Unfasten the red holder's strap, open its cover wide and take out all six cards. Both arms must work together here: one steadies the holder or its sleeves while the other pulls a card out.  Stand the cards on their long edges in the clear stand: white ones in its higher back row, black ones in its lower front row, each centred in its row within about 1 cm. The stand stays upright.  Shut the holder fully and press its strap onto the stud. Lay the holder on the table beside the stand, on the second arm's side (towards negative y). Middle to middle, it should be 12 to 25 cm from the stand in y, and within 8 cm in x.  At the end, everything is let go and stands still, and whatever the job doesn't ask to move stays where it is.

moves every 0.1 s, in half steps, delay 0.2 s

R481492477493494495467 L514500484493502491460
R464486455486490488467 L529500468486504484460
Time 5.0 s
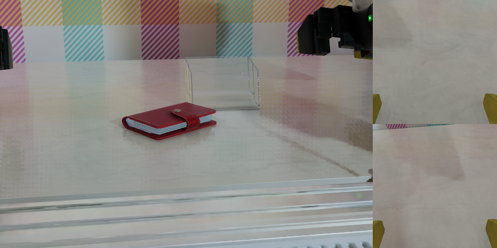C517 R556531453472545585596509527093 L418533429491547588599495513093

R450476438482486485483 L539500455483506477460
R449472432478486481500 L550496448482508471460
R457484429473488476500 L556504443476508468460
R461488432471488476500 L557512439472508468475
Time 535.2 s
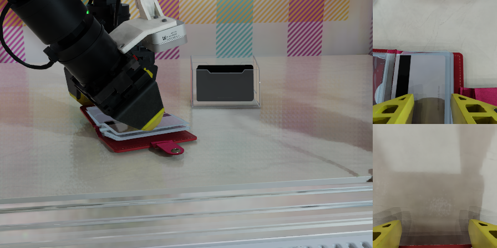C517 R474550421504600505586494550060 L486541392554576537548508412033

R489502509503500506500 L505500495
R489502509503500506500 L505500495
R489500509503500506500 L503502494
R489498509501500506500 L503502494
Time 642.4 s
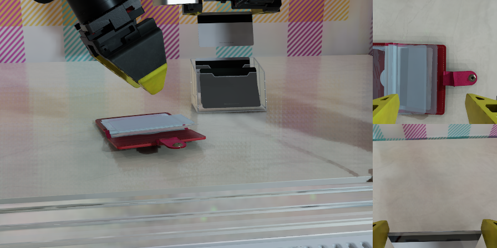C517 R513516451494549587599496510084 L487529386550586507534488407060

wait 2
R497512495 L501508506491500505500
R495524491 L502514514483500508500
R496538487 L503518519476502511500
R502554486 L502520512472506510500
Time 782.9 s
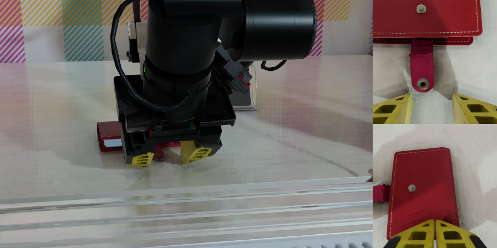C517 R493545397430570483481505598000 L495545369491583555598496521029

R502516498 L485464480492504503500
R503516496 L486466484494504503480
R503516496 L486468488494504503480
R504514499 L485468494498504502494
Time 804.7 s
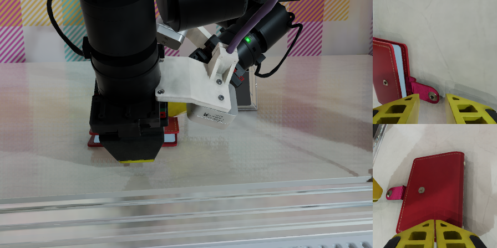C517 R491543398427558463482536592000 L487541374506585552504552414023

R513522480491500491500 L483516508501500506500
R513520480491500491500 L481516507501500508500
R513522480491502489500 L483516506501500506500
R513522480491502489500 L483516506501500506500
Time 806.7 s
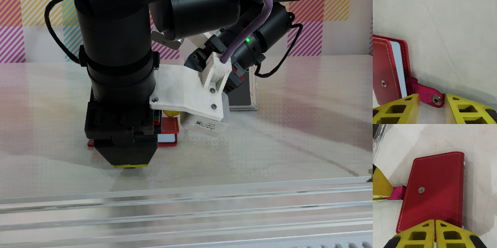C517 R491543398427558463482536592000 L485543376504585553502553415023

R513522480491500489500 L501502504
R513522480491500491500 L501502504
R513522480491500491500 L501502504
R513522480491502489500 L501502504
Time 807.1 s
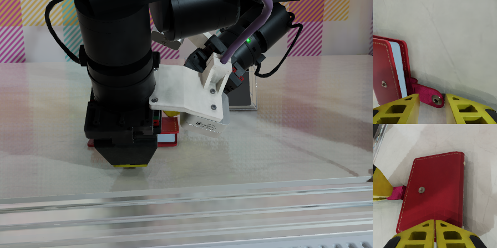C517 R491543398427558463482536592000 L485543376504585553501553415023

R513522480491502489500 L501502504
R513522480491502489500 L501500504
R513522480491500491500 L501498504
R513522480491500491500 L502494502
R513522480491500489500 L501490504
R513522480491502489500 L501486504
R513522480491502489500 L501480508
R513522480491500489500 L501474510
R513522480491500491500 L502470512
R513522480491500491500 L504462517
R513522480491500489500 L507458519
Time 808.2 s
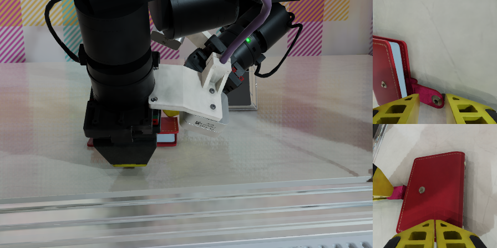C517 R491543398427558463482536592000 L485543376503586552501552414023

R513522480491502489500 L513454520503500494500
R515522480491502489500 L518454515503500492500
R515522480491502489500 L522454513506500489500
R515522480491502489500 L523458509506500489500
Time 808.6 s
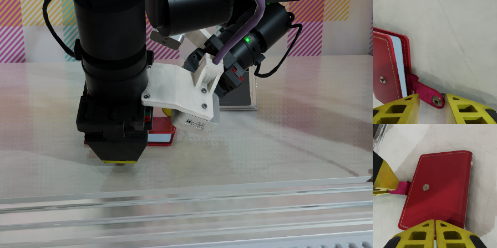C517 R491543398427558463482536592000 L483543378499586550500550414023

R515522480490502488500 L519462507505502491500
R515522480490502488500 L518466504503502490500
R515522480490502488500 L518466504503502490500
R515522480491502489500 L516470504503500492500
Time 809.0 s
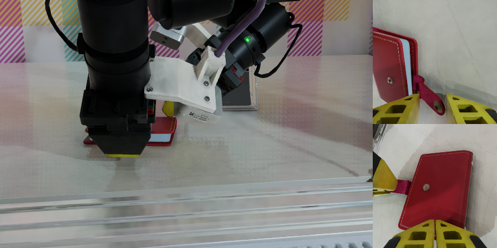C517 R491543398427558463482535592000 L484541379501586551501551414023

R515522482491502489500 L508482501
R515522480491502489500 L500496498
R515522480491502489500 L495504495
R515522480490502488500 L497502495
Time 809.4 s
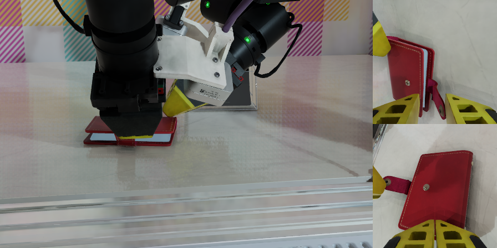C517 R491543398427558463482535592000 L486537380505585553503553415023

R515520480490502488500 L498502498
R515522480490502488500
R515522480491502489500
R515522480491502489500
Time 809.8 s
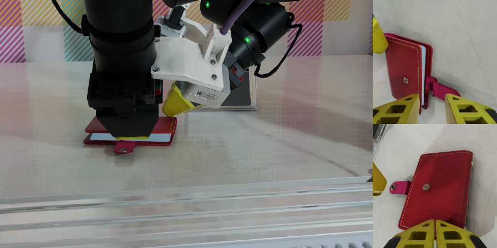C517 R491543398427558463482535592000 L485537380504585552502552415023

R515512482491502489500 L495502491500504500500
R514502484490502488500 L490504482500510500500
R512492486490502488500 L485512476500514500500
R510482485490502488500 L480524467500520502500
R492482487488498482500 L486532474500516502500
R478480487487496478500 L498530486500512498500
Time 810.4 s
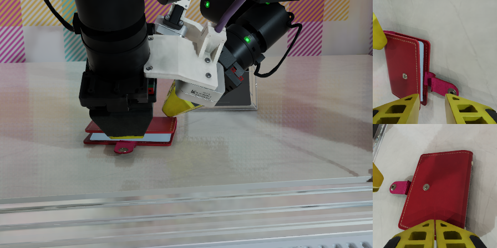C517 R491543398428559463482536592000 L483537377505585552499552415023

R469480488487494480500 L507522495501508496500
R471482490486496484500 L510520497501506496500
R479486491486498486500 L506520497
R481486491488498488500 L503522496
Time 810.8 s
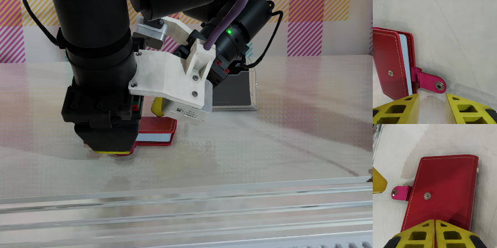C517 R487544396436565459482539590000 L482539376507585553496553415023

R481484491487498490500 L499524496
R485484492489498492500 L497526495
R485486492491498493500 L497526495
R483488492493498495500 L496528497
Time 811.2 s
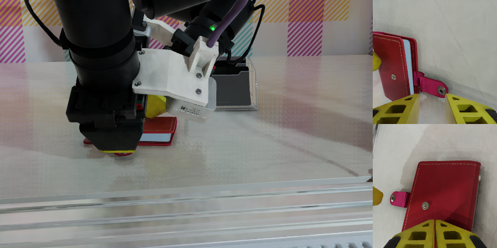C517 R485544396441568456483542589000 L483539376508584553496553416023

R479490493495498495500 L494530497
R483490492494500497500 L495530495
R489490492492500499500 L495528495495504503500
R493488493492502499500 L495526495
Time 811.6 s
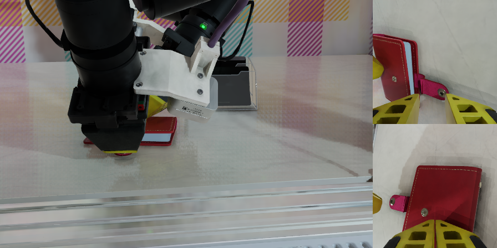C517 R483544396444570455483543589000 L483540376509584553496554416023

R493490493492502499500 L495526493
R493490493494502501500 L493526493
R495488495494502501500 L495522495
R495490495494500501500 L499514496
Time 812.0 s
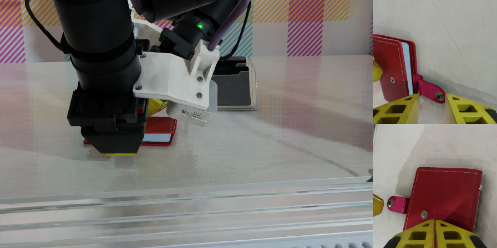C517 R483544396445570455483544588000 L483541376509584553495554416023

R495490495 L503506496
R495490495 L503504496
R495490495 L500504498
R495490495
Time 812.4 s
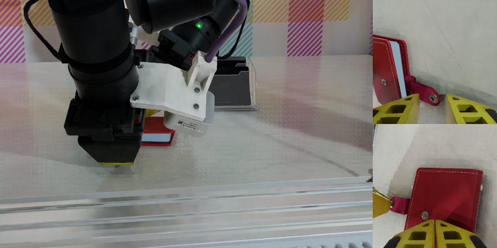C517 R483544395445570454484545588000 L483543376509585552494553415023

R496490497
R496490499
R498490500
R498492500
